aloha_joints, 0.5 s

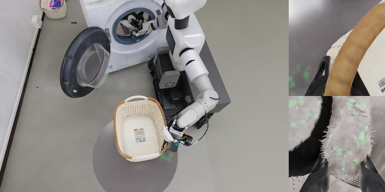R joints 10 -33 -5 26 -66 19 54, 144 -480 432, 15 -95 -27, 78 -6 62, 20. L joints 35 81 45 14 -90 33 48, 220 533 642, 48 48 -73, 82 -54 19, 11. Camera 360 616 1438, -13 -40 -91, -97 23 4
[0.616, 1.416, 0.788, 0.250, -1.579, 0.580, 0.846, 0.26, 0.178, -0.573, -0.086, 0.446, -1.144, 0.336, 0.945, 0.49]

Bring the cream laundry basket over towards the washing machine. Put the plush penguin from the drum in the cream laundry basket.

[0.410, 1.316, 0.713, 0.184, -1.810, 0.598, 0.752, 0.00, 0.426, -0.438, -0.166, -0.130, -1.088, 0.220, 1.009, 0.00]
